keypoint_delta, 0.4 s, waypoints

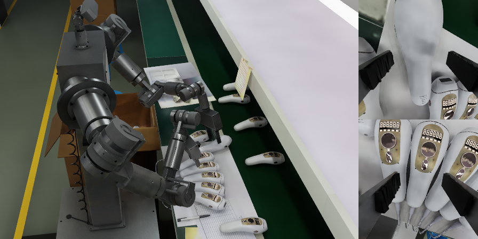R 73 1242 1475, 30 94 15, 45 0 -89, 58. L 183 1269 1681, 29 95 -15, 48 -28 -83, 75. Camera 1337, 0 56 83, 100 0 0

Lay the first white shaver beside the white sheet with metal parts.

R500500500498500504502500496 L508532494499502500500501501
